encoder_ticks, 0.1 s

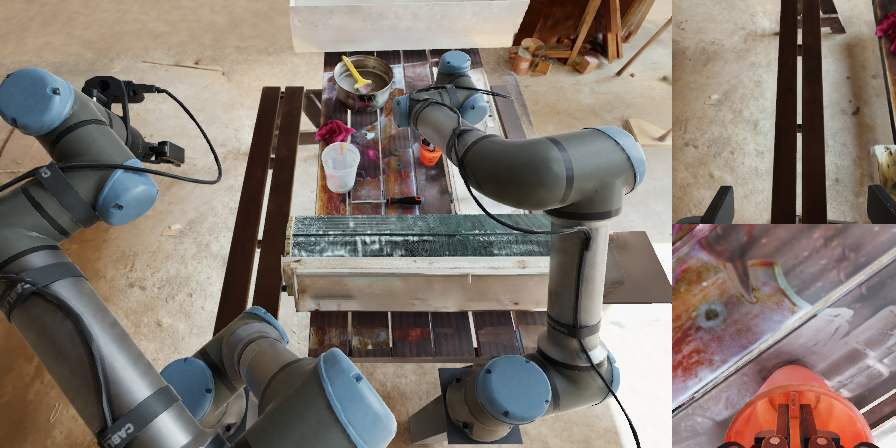R joints -77 -129 -76 -66 90 -40, 728 -283 58, -1 0 -100, 79 -61 -1, 10. L joints -47 -54 -111 -84 72 40, 378 364 416, 48 -1 -88, -1 -100 0, 87. Camera -122 24 997, 52 0 -85, -1 -100 0
1167,578,1180,1293,3070,1588,10,1519,1430,789,1089,2869,2505,87

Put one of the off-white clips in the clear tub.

1166,578,1182,1290,3070,1588,9,1519,1430,789,1089,2869,2505,87
